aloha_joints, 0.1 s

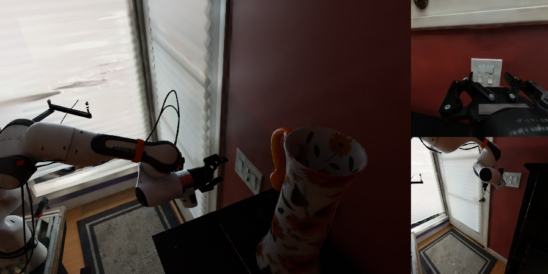R joints -33 21 28 -97 112 153 -40, 821 -65 439, 92 35 -20, 18 7 98, 88. Camera 551 -798 1178, 20 77 -60, 97 -25 1
[-0.580, 0.370, 0.495, -1.691, 1.949, 2.671, -0.692, 1.00]

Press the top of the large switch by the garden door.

[-0.582, 0.372, 0.498, -1.690, 1.949, 2.672, -0.692, 1.00]
